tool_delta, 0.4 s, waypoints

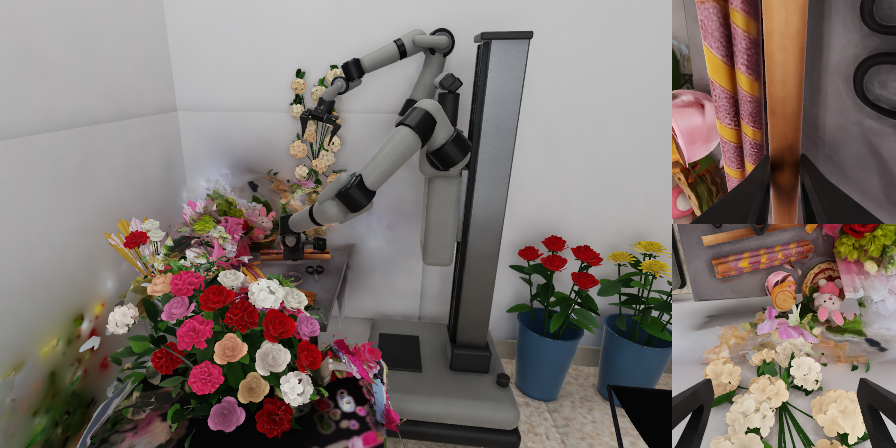R -67 203 1404, -29 96 4, -95 -29 13, 89. L -143 597 1302, -3 78 63, 4 63 -78, 18. Camera 631, 0 34 94, 100 0 0

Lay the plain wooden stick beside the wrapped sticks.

L499497506501500501486
